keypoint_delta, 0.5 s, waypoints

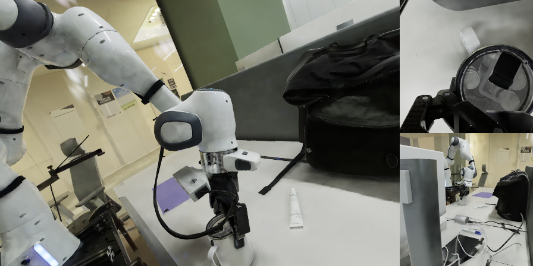R -67 349 415, -25 96 -11, -38 0 92, 85. Camera 415, -9 21 97, 92 38 0

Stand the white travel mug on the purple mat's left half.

R500464499484500537514500463
